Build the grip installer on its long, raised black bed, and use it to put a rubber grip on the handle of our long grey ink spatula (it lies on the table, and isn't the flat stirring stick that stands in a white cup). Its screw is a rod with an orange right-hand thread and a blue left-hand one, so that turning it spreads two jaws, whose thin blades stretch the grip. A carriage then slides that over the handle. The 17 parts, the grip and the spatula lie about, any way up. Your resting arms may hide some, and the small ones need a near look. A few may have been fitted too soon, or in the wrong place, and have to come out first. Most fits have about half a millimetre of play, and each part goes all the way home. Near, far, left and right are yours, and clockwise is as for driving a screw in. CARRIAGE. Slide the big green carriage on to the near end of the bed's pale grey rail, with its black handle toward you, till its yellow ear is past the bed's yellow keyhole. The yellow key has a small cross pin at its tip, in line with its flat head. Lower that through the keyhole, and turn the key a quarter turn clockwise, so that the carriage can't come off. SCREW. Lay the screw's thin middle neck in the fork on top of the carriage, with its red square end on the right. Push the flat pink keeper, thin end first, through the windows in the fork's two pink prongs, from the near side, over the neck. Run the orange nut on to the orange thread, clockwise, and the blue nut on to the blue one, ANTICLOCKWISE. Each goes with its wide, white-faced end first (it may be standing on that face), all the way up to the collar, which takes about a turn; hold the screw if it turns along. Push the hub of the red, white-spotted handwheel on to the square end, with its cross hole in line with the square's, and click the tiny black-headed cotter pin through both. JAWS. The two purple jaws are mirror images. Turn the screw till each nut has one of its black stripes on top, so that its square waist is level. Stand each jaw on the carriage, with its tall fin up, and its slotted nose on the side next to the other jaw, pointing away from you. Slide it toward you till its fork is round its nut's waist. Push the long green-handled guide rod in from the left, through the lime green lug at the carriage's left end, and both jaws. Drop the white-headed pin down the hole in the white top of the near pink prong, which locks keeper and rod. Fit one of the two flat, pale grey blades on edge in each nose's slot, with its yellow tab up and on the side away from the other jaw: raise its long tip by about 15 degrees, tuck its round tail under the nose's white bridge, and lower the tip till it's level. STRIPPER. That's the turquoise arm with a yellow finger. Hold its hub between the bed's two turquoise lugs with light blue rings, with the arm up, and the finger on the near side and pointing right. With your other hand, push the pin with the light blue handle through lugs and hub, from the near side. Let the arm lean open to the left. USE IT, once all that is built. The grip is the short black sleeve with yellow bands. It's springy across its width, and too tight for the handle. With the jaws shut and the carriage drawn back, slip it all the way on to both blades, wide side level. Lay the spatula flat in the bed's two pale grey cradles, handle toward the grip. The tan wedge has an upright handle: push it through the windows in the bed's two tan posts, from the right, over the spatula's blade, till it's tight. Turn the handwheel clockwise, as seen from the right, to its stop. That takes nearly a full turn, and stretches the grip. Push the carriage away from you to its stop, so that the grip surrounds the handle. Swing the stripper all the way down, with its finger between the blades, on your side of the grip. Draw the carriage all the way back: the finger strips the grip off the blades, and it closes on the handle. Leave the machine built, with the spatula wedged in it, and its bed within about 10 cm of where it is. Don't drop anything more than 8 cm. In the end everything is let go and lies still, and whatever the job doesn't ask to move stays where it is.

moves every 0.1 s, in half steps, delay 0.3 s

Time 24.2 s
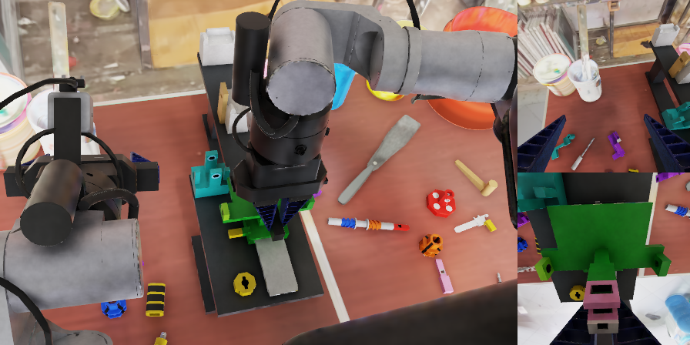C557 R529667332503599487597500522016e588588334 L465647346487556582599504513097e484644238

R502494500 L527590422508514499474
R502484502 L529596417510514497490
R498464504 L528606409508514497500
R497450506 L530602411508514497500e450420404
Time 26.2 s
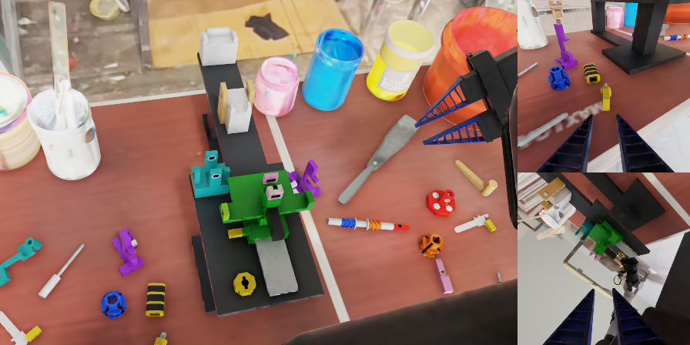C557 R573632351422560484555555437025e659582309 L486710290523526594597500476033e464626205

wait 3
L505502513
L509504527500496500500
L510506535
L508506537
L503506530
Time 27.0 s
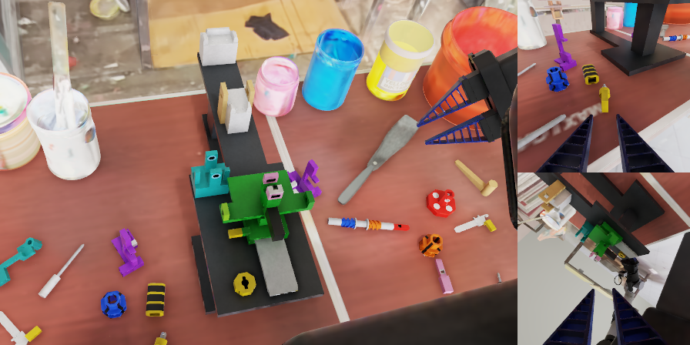C557 R573632352422560485555555437025e659582309 L488711291523526594597500476033e464627205

L502506522
L500506514
L499504512
L497504506
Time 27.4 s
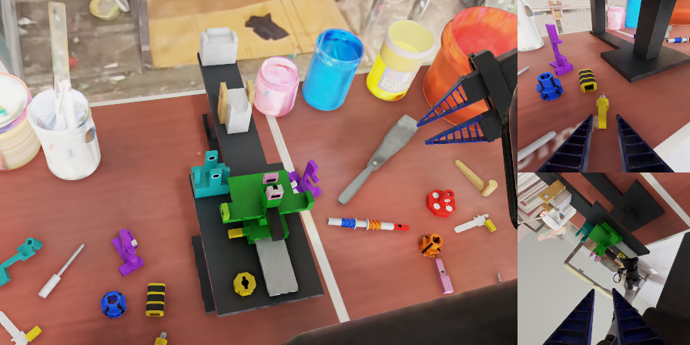C557 R573632352422560485555555437025e659582309 L490712297522526594597500477033e466630208

L496502504
hold
hold
hold
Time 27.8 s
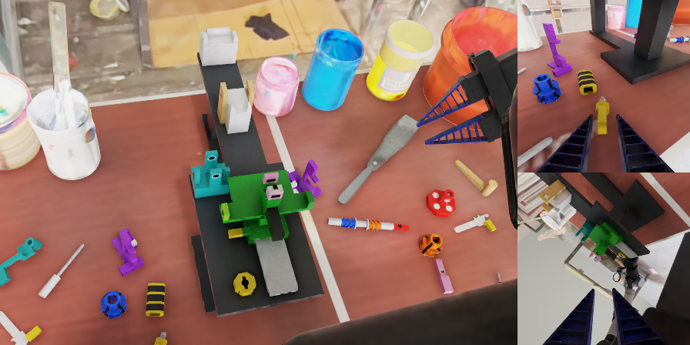C557 R573632352422560485555555437025e659582309 L490712300522526594597500477033e466631209

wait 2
L500500500500500500468
L500500500500500500468
L500500500500500500482
L500500500500500500491
L500500500500500500491
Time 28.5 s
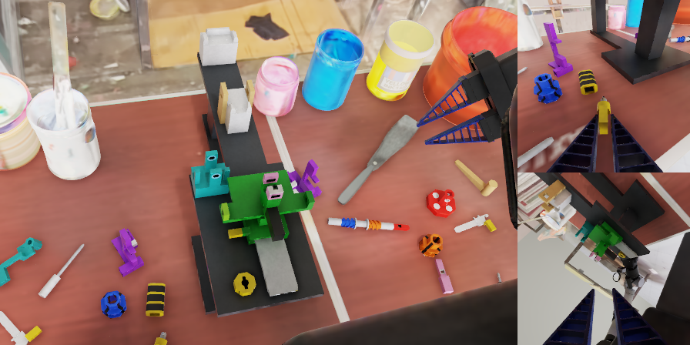C557 R573632352422560485555555437025e659582309 L490712300522526594597500477014e466631209

L500500500500500500491
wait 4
L500478500
L500456500
L502444498501518506491
L504442498503536512491
L504446498506556519491
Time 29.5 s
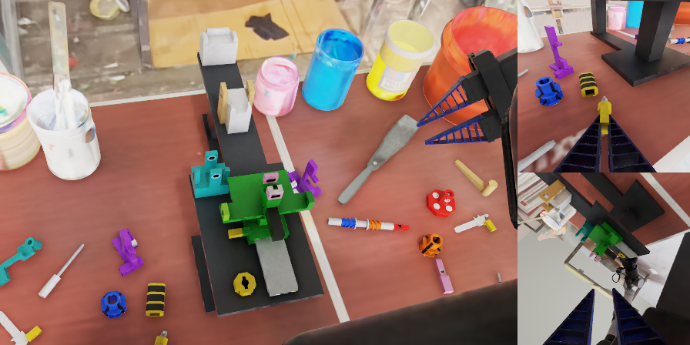C557 R573632352422560485555555437025e659582309 L490710300522526594597500477010e464629208

L510450499508570521491
L504448500506574521491
L504444498506574521491
L504436498506574521491
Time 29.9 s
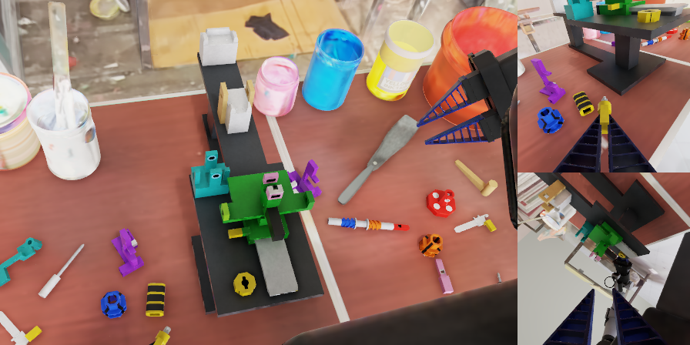C557 R573632352422560485555555437025e659582309 L490699299547528584585511449010e449617212

L504432498504574521491
L504426498501574524491
L502422500501572528491
L502416500504568533491
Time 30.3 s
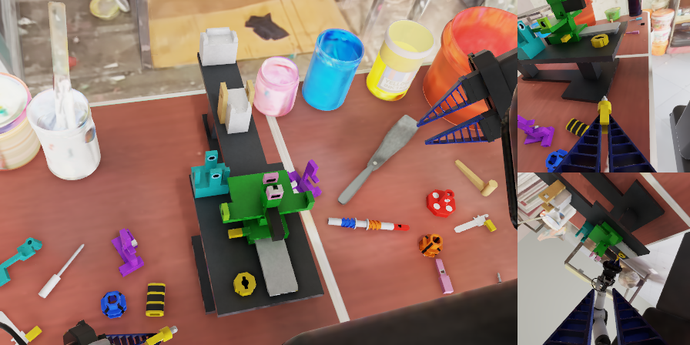C557 R573632352422560485555555437025e659582309 L491689298577534555550522416010e435604229

L504416500506566537491
L519420508510566539491
L531426515516566540491
L546446525522564541491
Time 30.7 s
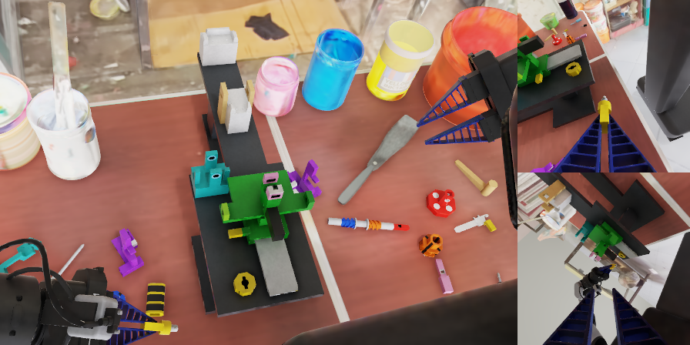C557 R573632352422560485555555437025e659582309 L491672297583555506489526404010e429585246

L557466530524562541491
L563480531525558543491
L561492531527556545491
L567498533535552544491
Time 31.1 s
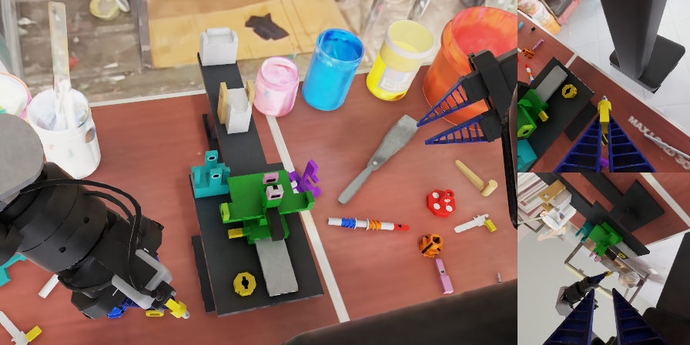C557 R573632352422560485555555437025e659582309 L497660301558579480441524423010e432574260

L572498540544548543491
L569494536546536537491
L565492531549526530491
L533524514540520522491
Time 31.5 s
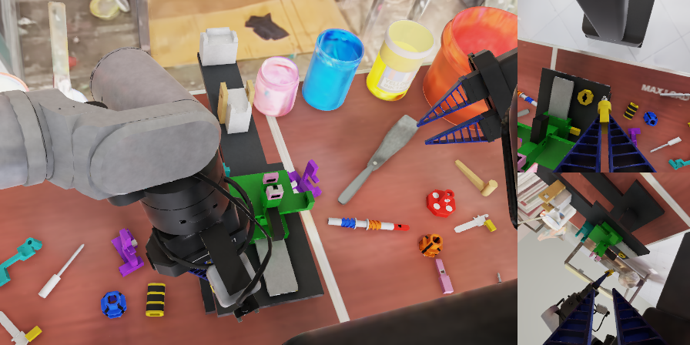C557 R573632352422560485555555437025e659582309 L510658310521597486411513456010e444572281

L508554499532514520491e558506541
L495552491518506516491e549502532
L497534492511508513491
L496516500507504507491
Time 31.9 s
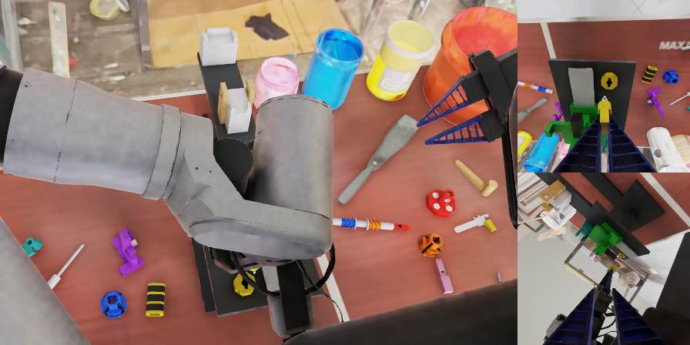C557 R573632352422560485555555437025e659582309 L520661316501598518404505474010e459570295

L498506496
hold
hold
hold
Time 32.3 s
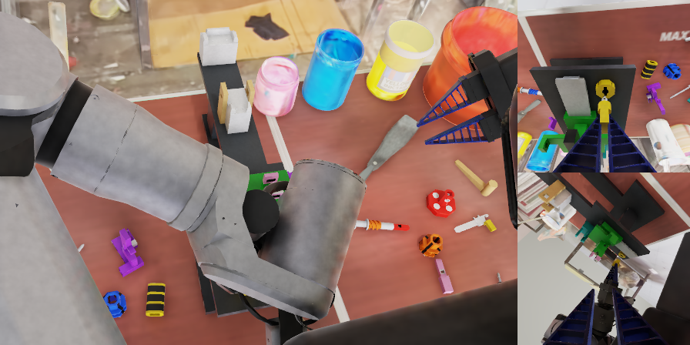C557 R573632352422560485555555437025e659582309 L520667316495597525402500478010e466571300

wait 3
L500510498
L500518498
L500514498
L500510500e511488505
L502508500e511486505
L500506504
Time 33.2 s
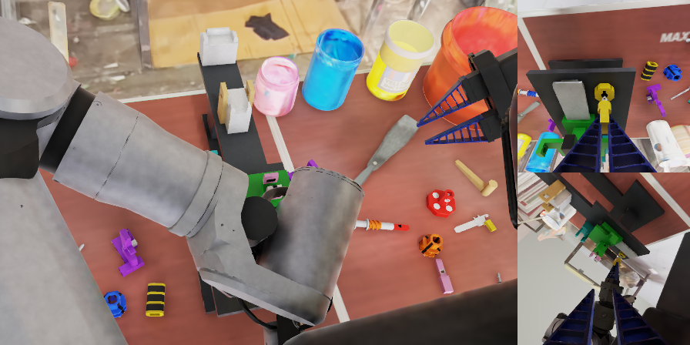C557 R573632352422560485555555437025e659582309 L519669315494597526402500478010e466572300

L502508502
L502508502
L502510500
L500506500
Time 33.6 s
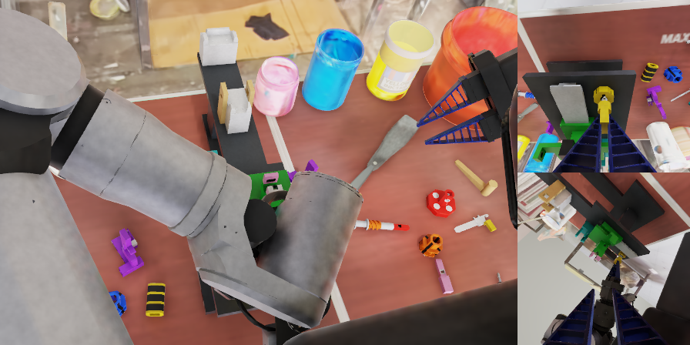C557 R573632352422560485555555437025e659582309 L519670315494597525402500478010e467571300

hold
L500504500
L500508500
L500506500
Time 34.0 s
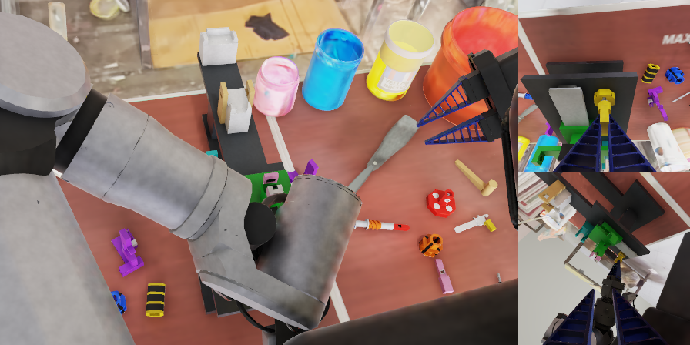C557 R573632352422560485555555437025e659582309 L519672315494597526402500478010e467573301

hold
hold
hold
L500500500498512500491
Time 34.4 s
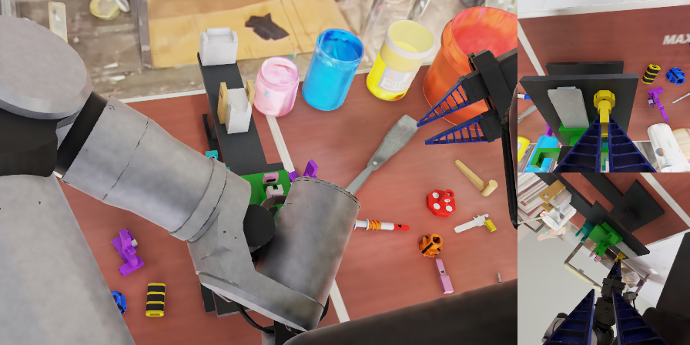C557 R573632352422560485555555437025e659582309 L519673315494596526402500478010e467573300

L500500500498524500491
L500500500500544498491
L500500500500560500491
L500500498500562500491e449502468
L500498498500562500491e445510466
L502500498498562498491
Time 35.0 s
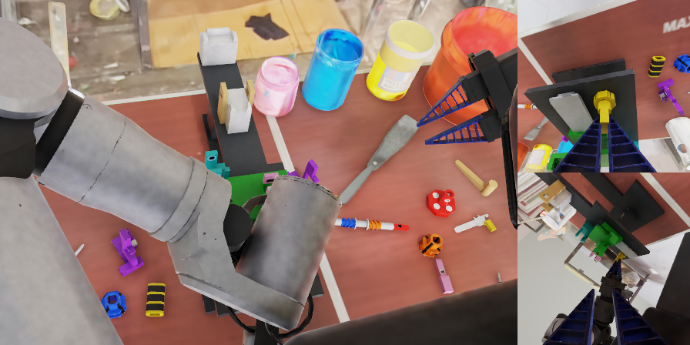C557 R573632352422560485555555437025e659582309 L520673315501597525400500503010e463571298

L502500498498562498491
L500498500500562500491
L500498500500562500491e472502477
L500500498500562498491e472512477
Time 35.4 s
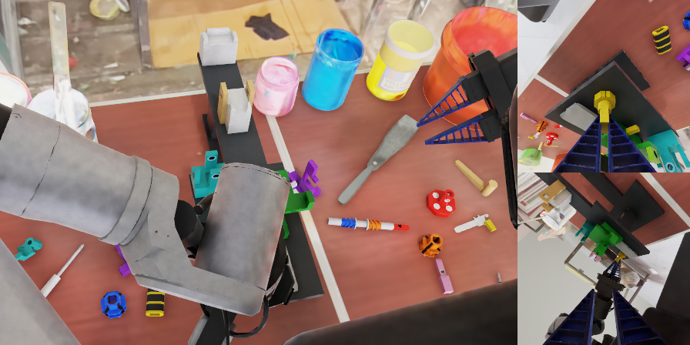C557 R573632352422560485555555437025e659582309 L520673315511597522411500545010e455570293

L502500498498560498491
L500500500498552500491
L500500500500544500491e490514495
L500500498500534500492e485530490
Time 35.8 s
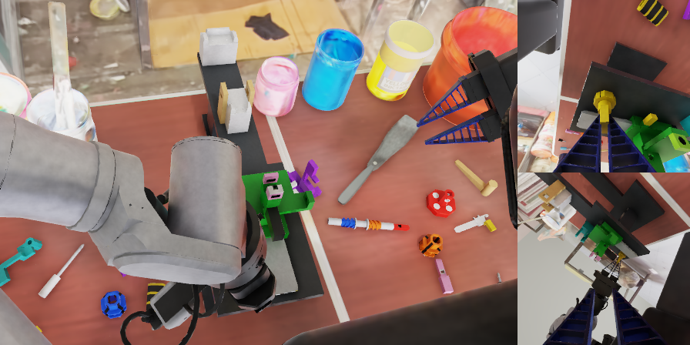C557 R573632352422560485555555437025e659582309 L520673315520597515442500582010e450568288

L502500498498522498492
L502498500498512500492
hold
L500500498
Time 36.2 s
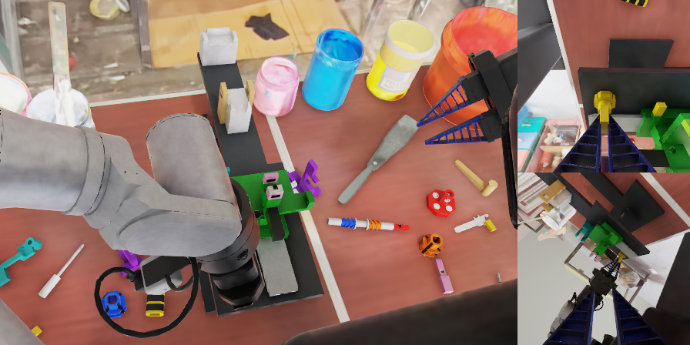C557 R573632352422560485555555437025e659582309 L520673315524597506476500597010e449569288

hold
hold
R504514502506492499500 L502500498500500500514
R508526503515482496500 L502500498500500500510
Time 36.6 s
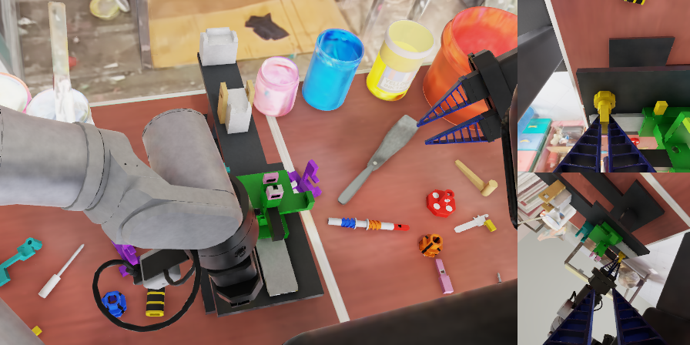C557 R573632352422560485555555437025e658582310 L520673315524597505478501598010e449569288

R512544503523470492500 L500500498500500500506
R514554504531460491500 Le489516491
R516566504537452490500 L498490502e485514488
R519574506542448488500 L498482500
R520578504542446488500 L492464501
